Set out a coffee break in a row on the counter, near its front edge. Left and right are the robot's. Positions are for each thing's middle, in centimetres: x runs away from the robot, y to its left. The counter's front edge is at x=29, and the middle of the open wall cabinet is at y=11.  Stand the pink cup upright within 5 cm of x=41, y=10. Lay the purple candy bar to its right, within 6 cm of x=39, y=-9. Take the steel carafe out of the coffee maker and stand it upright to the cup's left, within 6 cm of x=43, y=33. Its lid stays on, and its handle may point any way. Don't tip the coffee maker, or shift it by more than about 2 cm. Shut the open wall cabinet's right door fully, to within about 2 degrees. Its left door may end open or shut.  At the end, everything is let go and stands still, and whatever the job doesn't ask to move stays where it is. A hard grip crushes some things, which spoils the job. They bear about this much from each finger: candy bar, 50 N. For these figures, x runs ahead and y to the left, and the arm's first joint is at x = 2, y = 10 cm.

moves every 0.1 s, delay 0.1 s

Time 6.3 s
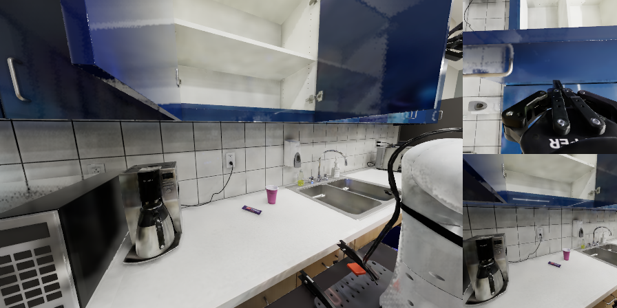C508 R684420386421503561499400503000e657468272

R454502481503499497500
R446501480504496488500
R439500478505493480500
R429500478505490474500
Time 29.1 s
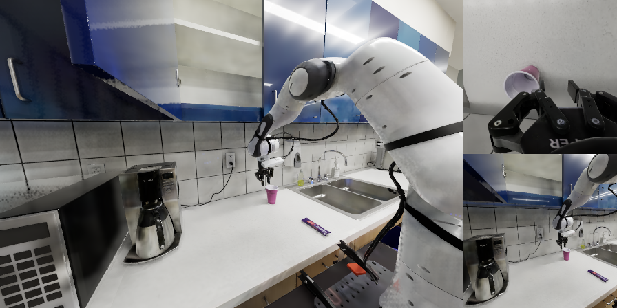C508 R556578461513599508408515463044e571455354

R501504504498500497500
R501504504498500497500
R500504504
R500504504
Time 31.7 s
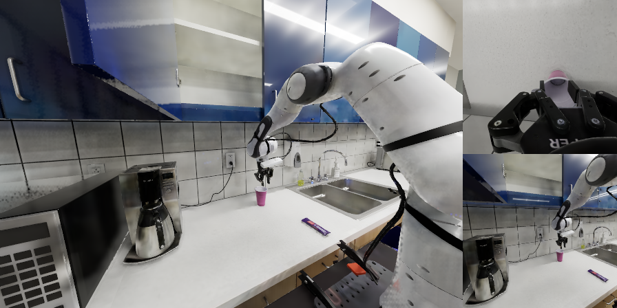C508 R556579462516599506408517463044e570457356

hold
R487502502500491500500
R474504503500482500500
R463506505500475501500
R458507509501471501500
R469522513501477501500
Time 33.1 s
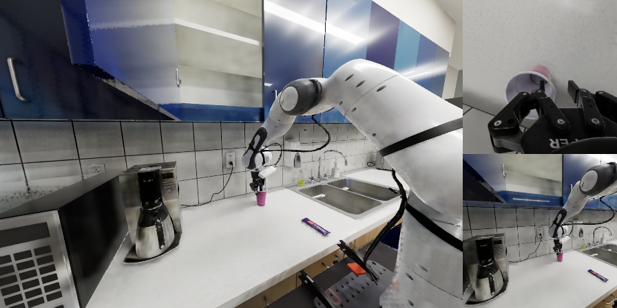C508 R544595462514599509426516435044e566465361

R496508513502498501494
R496508513502499501487
R497508512502499501492
R497508512502499501464
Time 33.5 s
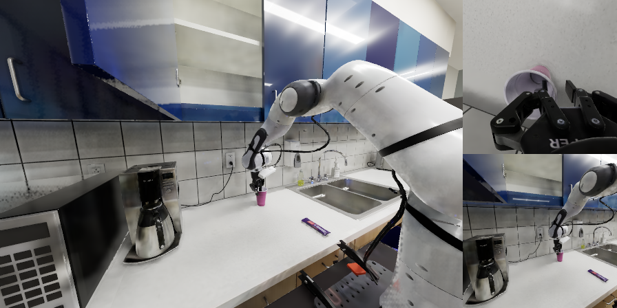C508 R544595462513599509426516435033e566466362

R497508510501499501471
R498506507501499501473
R498503504500500501483
R498501502500500501492
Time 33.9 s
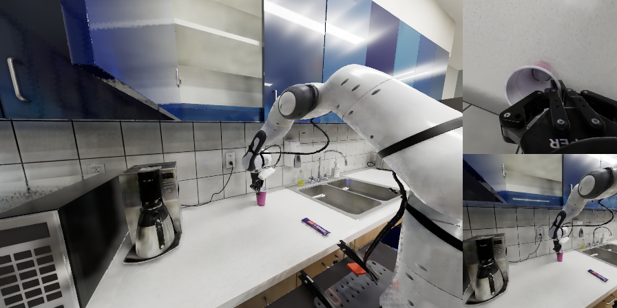C508 R544597465513599511427517434005e566468363

hold
R499500498
R499500497
R500500497
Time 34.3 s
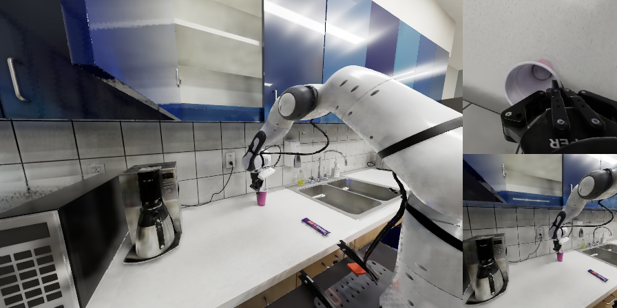C508 R544597466513599511427517434003e566469364

R500500497
R500500497
R500500497
R500486497
R500472497
R500465497
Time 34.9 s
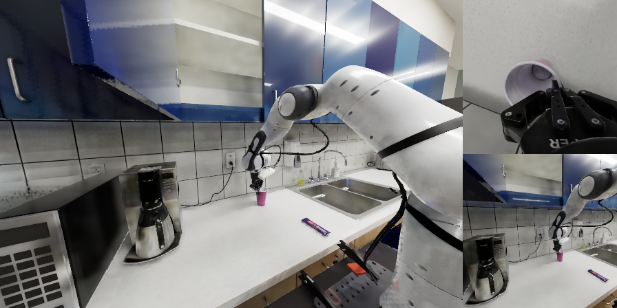C508 R543597466512599511426516434003e566468363

R502462496
R502470495
R503480494
R504489493
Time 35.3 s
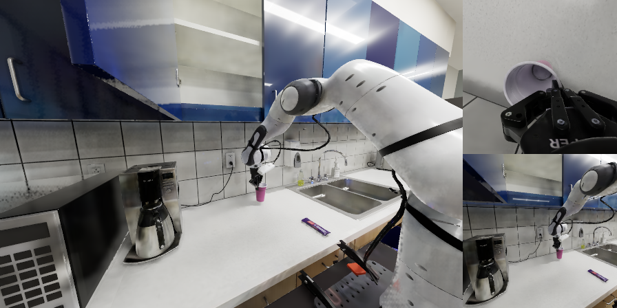C508 R542589467511599512426516434003e567465362

R504494493
R505494493
R504494494
R503494496
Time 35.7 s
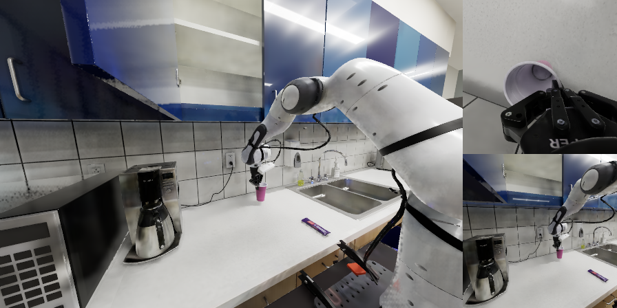C508 R543588466511599511426515434003e567464361

R502495498
R502497499
R503499500
R503501501
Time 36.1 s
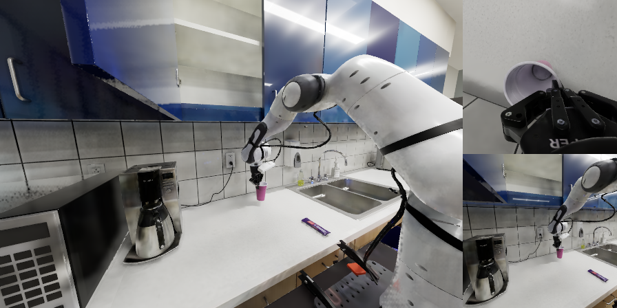C508 R543586465511599510426515434003e568463360

R503501502
R502501503
R500501503
R499501502
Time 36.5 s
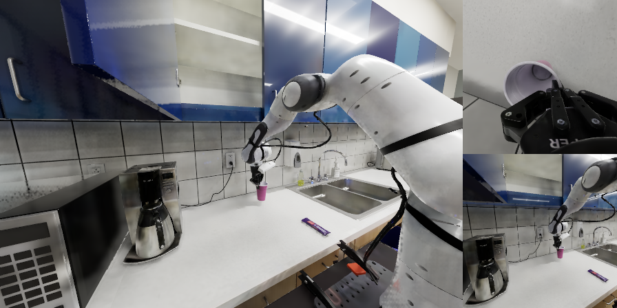C508 R544586465512599510426516434003e568463360

R499501502
R499501502
R500501502
R500501502
R499501502
R499501502
R499501502
R499501502
R499501502
R499501502
R502502477500509500498
R506503453500518500498
R509503429500524500498
R511499414501527500498
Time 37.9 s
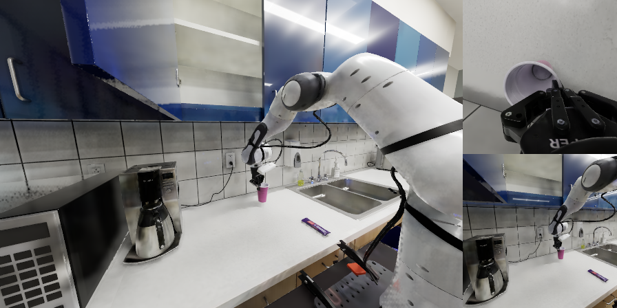C508 R544588460514599509420516442003e567461358

R513495406501528501498
R514493403501528502498
R516493402500528502498
R517493402500529502498
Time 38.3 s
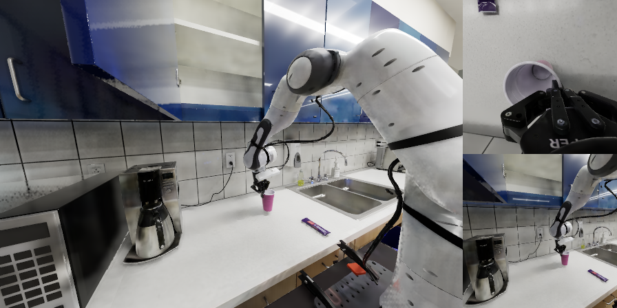C508 R546590437518598505407518467003e566452347

R516494403501529502498
R515495404501529503498
R514498410501527503498
R513501416500524503498
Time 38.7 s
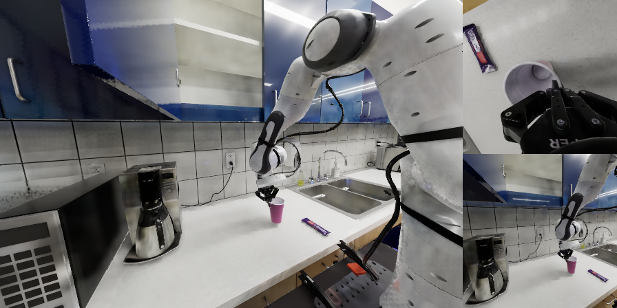C508 R549590412519598500402519495003e570444336

R510506439500517503498
R507510459500511503498
R505512477501506502498
R504513487500503502498
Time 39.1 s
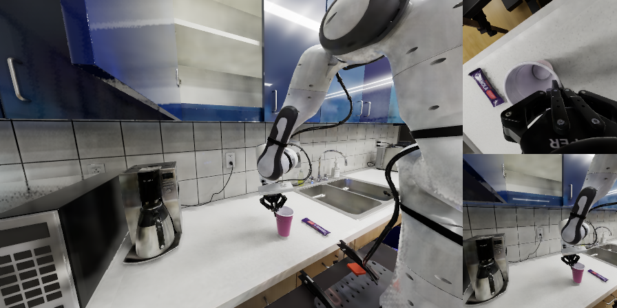C508 R551593396518598498402518512003e574440330

R502510491
R501509493
R500506494
R499505494
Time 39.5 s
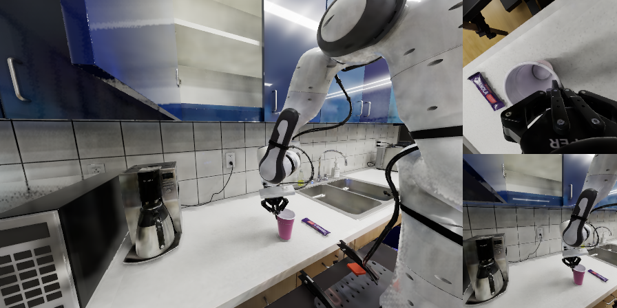C508 R552595395518598498402518513003e573440331

R499504494
R499504494
R499504494500501502540
R499504494500501502540
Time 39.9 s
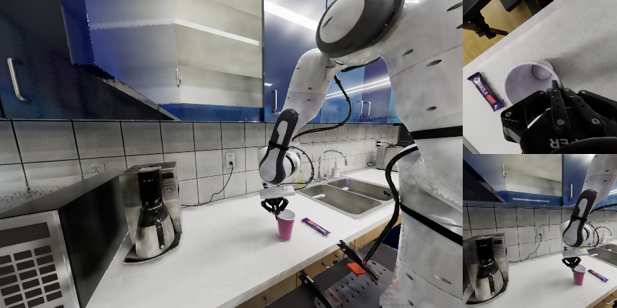C508 R552596395518598498402518513004e573440331

R499503494499501501539
R499502494499500501530
R499501496499500501521
R500500498500499500512
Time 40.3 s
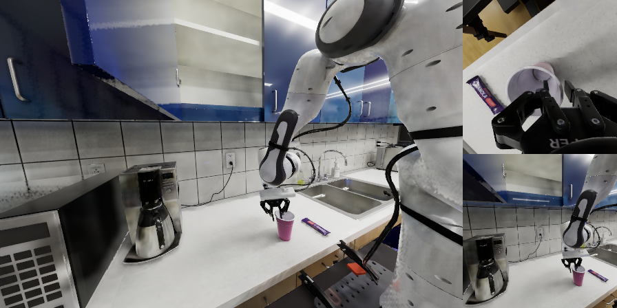C508 R551597393517599498403517515037e573441331

hold
hold
hold
hold
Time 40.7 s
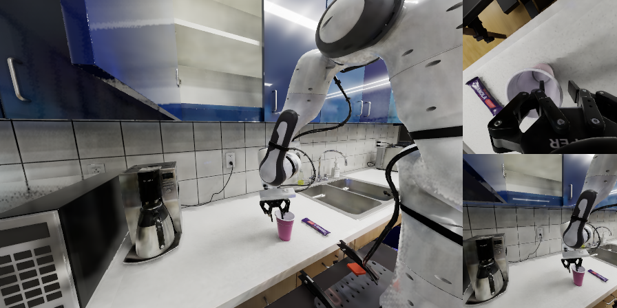C508 R551597393516599497402517515045e573441331

hold
hold
hold
hold
hold
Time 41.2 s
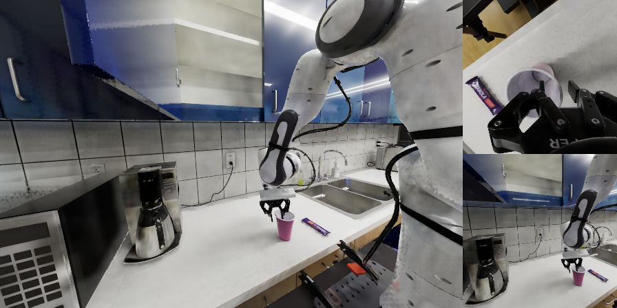C508 R551597393517599498402517514045e573441331

R498485501
R496470501
R493456501
R492447499
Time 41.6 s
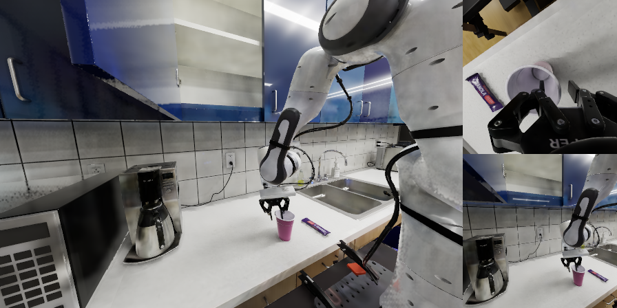C508 R551594394516599499402516512045e575439329

R478449494500499501507
R463455489501495502507
R445470482502489503506
R432482477503485503500
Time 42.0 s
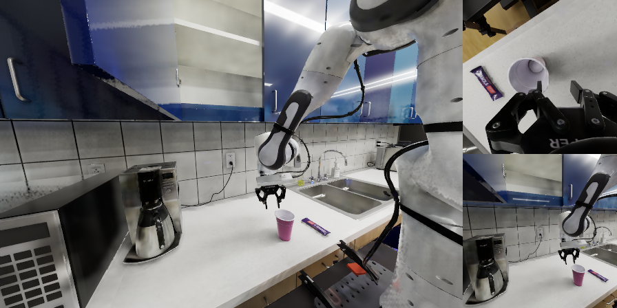C508 R544580394513599501401513508052e583435322

R425491474504483503500
R422496476505482503500
R420498479505482504500
R420500482505482504500
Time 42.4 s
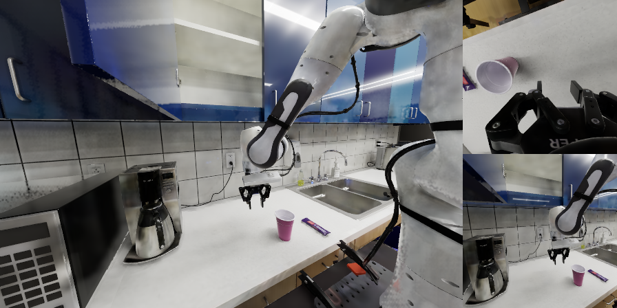C508 R522575386507599508401508489052e582435319

R419502484505482504500
R418503485506481503500
R417504485506480503500
R417504484506480503500
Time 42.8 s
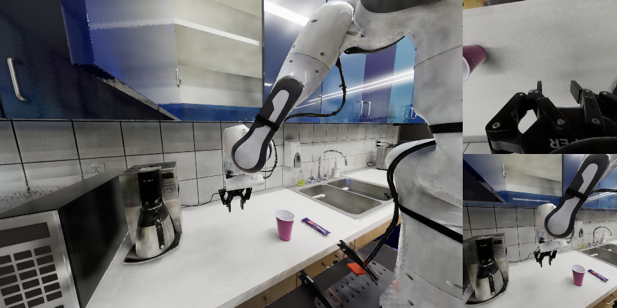C508 R499574380499599515405503470052e574436318

R416504484505479504500
R415504484505479504500
R415504484505479504500
R414504484506479504500
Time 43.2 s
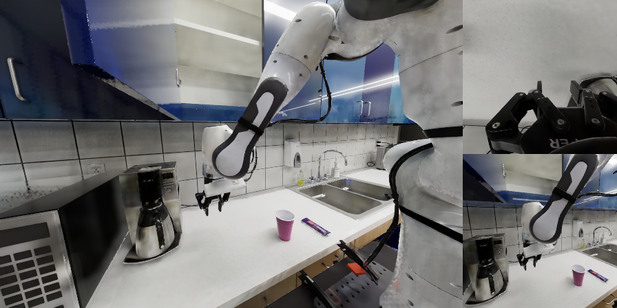C508 R475572374490598519413501450052e565440319

R414505483506480504500
R414505483506480504500
R423506485505482504500
R431506487504484503500
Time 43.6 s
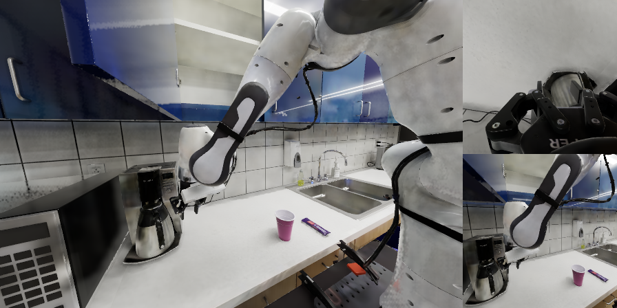C508 R453571368480596522425500434052e556445319

R447507492503488502500
R459507495503492501500
R473506498502495501500
R482506498501497500500
